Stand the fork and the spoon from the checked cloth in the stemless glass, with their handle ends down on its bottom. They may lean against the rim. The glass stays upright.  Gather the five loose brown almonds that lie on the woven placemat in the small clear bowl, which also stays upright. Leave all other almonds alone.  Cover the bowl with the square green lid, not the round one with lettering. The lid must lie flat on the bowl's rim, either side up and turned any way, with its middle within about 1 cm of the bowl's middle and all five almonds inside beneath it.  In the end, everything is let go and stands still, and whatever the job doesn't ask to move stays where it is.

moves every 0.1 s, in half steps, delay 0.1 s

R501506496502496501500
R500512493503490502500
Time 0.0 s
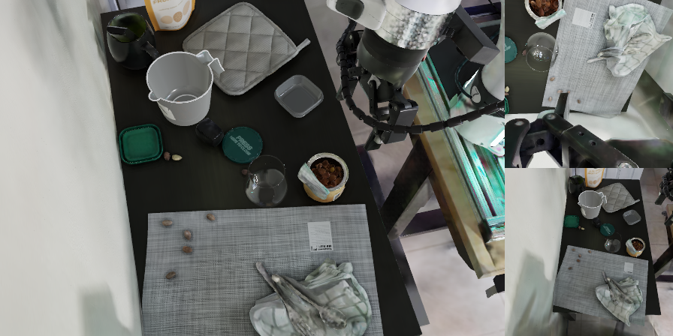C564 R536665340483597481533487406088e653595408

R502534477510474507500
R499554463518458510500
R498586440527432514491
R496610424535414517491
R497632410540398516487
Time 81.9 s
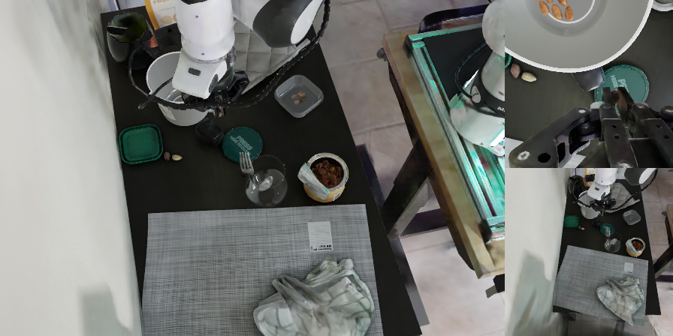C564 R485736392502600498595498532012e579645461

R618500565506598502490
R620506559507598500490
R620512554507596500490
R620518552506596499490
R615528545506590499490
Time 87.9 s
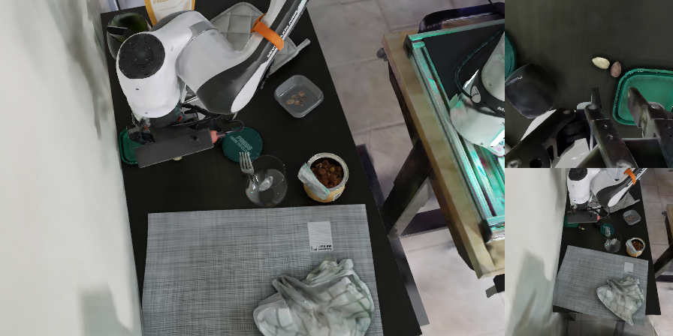C564 R456749380496599515404500473033e555637427

R456550525504512501500
R462538520504506501500
R469522513
R471510507
R478508507
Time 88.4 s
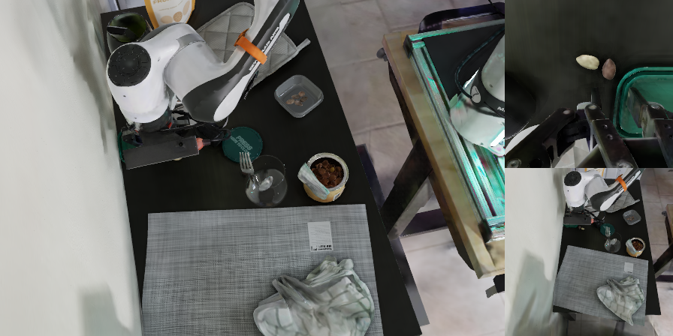C564 R452759384498599515402501479033e551646426

R479506505
R482504505
R485504504
R487504505
R489504505
R489504505
R489504505
R489504505
R489504505
R489504505
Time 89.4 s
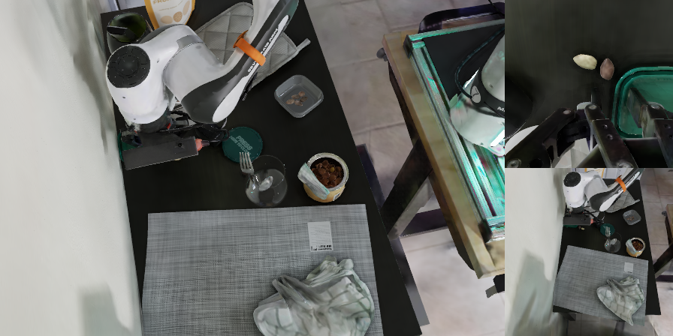C564 R451760384497599516402501479033e550647425

R489504505
R491504503
R492504504
R492504504
R492504504
R492504504
R492504504
R492504504
R492504504
R492504504
R492504504
R492504504502502501466
R492504504502502501466
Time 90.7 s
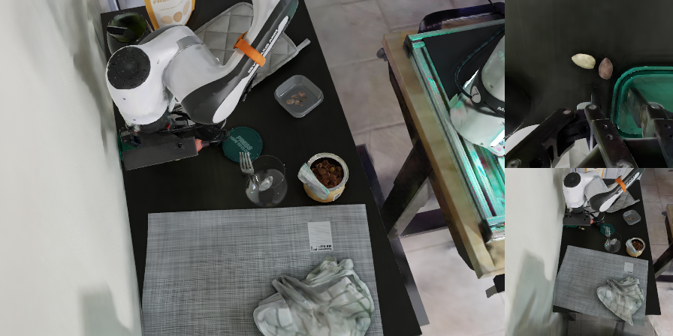C564 R451760385497599516402500478031e550647425

R495504504502502501470
R499506502501500498480
R503502499501500498485
R503498499501500498485
R509484494501500498485
R514470488
R523444474
R531418458
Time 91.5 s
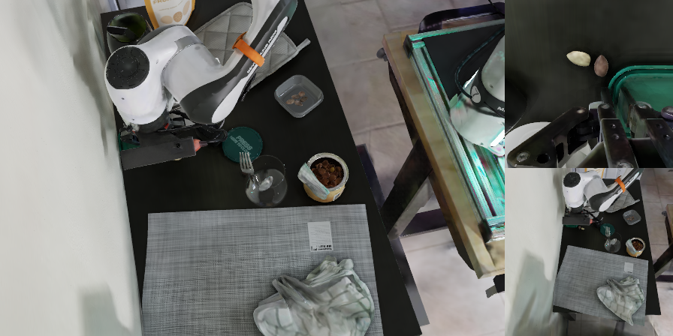C564 R450760385496599517402500479015e550647425

R549394447501498498490
R563374444501494498490
R585372454503490499490
R605378468504488498490
R627396496504484498490
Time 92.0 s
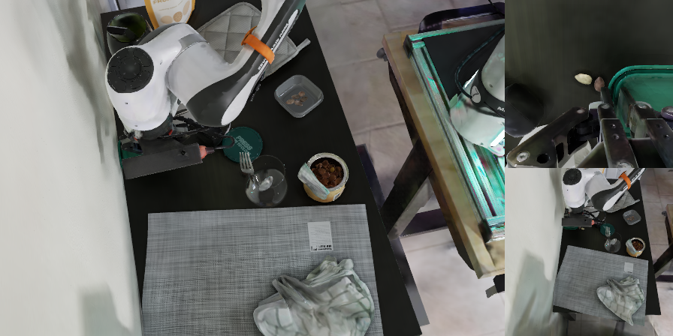C564 R454747373495599515403499476015e553640424

R645414516504480498490
R656432538504476498490
R661448549504474498490
R664464563504472498490
R662474571504470498490
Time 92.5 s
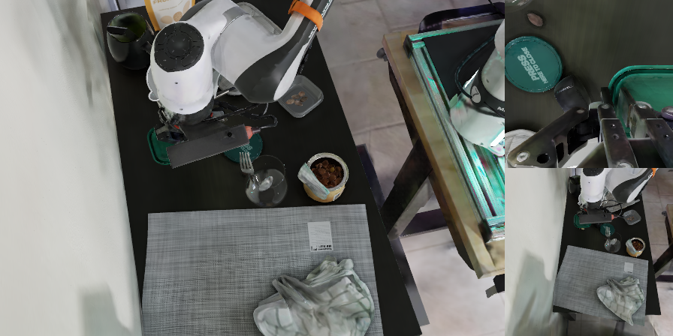C564 R473736375494599514406499466015e566625433

R664484583506468499490
R665492593506468499490
R661498597507468500490e652422533
R656506601507468500490e651432527
R649512601507468500490
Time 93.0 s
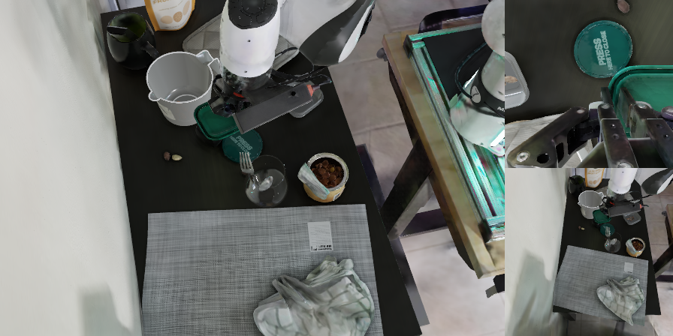C564 R496733389491599512413498451015e588613443

R644518598506468499490
R640524593507470497490
R635528586507472497490
R628536575504476498490
R624540564502478497490
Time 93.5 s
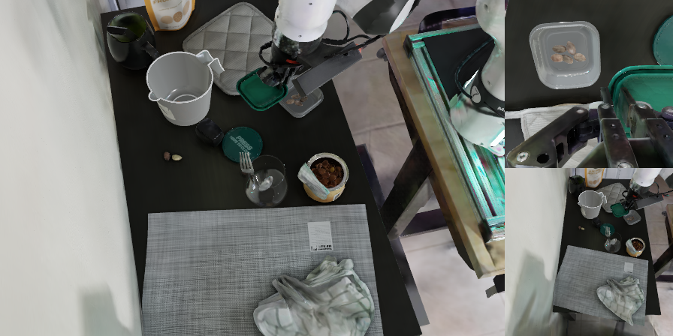C564 R516735409488598513421499439015e611609450

R607546545499484497490
R592550530499488497490
R571550510499490497490e521492490
R559554499499492494490
R547548496499494494490
